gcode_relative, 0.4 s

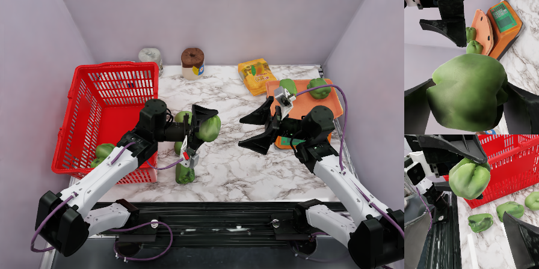R 218 -80 318, 17 98 6, 94 -15 -31, 101. L 239 15 303, 5 -98 -17, -30 15 -94, 84. Camera -159 45 959, 49 0 -87, 0 -100 0

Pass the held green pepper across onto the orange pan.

T1 G91 G1 X0.1 Y-0.5 Z0.1 A0.0 B0.0 C0.0 S101.8
T2 G91 G1 X0.4 Y-0.6 Z0.3 A-0.1 B0.1 C-0.4 S42.8
